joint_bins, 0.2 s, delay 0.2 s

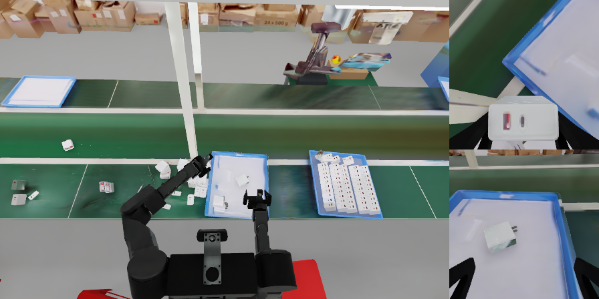R joints 4 4 -1 -106 -5 -1 31, 447 -223 116, 94 0 -33, 0 -100 -2, 99. L joints 55 -23 -65 77 37 -3 -45, 598 50 165, 64 -38 -67, -71 -62 -33, 55. Camera -116 -16 1338, 57 -3 -82, -2 -100 2

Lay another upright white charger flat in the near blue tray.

128 128 128 128 128 128 128 252 124 141 132 110 129 134 145 134
